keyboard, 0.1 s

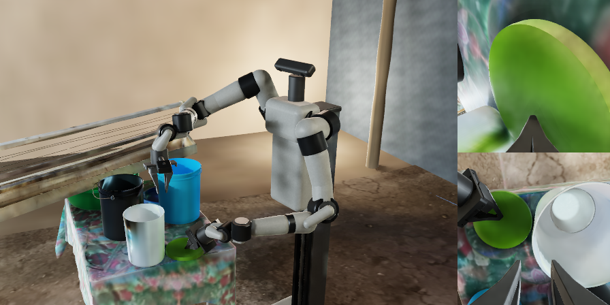R -218 664 1461, 5 98 -20, -96 -1 -29, 24. L -142 890 1484, -64 67 38, 57 74 -35, 0. Base. Camera 912, 0 34 94, 100 0 0

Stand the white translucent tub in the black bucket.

R> d2 f1 L> d4 s4 l1
